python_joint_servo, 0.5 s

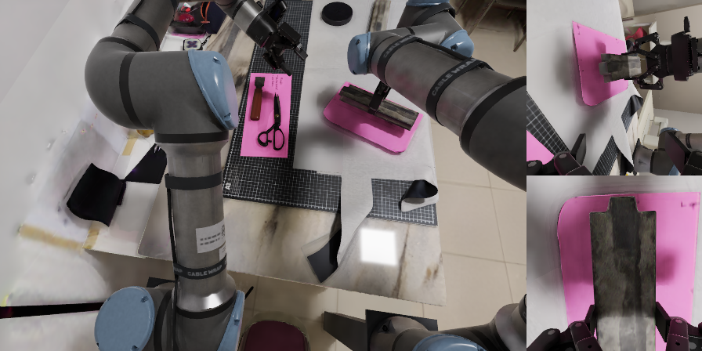R joints -75 -121 -87 -67 94 -48, 646 -220 67, -11 5 -99, 89 -45 -12, 66. L joints -84 -142 -47 -128 44 56, 685 23 162, -43 -77 -47, -23 -41 88, 87. Camera 77 6 742, 40 11 -91, 14 -99 -6
right.servo_j([-1.304, -2.109, -1.520, -1.176, 1.642, -0.846])
right.gripper.move(0.066)
left.servo_j([-1.470, -2.477, -0.825, -2.232, 0.764, 0.973])
left.gripper.move(0.087)

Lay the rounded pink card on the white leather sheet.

right.servo_j([-1.312, -2.128, -1.501, -1.177, 1.645, -0.872])
right.gripper.move(0.025)
